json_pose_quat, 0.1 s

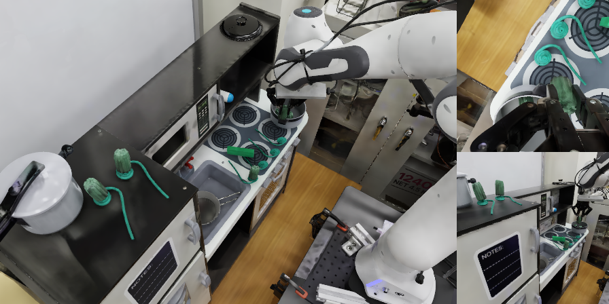R 461 -231 150, 2 3 -100, 85 53 3, 21. Camera 215 506 964, 31 -50 -81, -85 -53 0
{"arm": {"position": [0.461, -0.231, 0.150], "rotation": [0.001, 0.487, 0.873, 0.016], "gripper": 0.021}}

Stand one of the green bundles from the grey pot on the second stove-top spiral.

{"arm": {"position": [0.458, -0.194, 0.141], "rotation": [0.005, 0.410, 0.912, 0.029], "gripper": 0.000}}
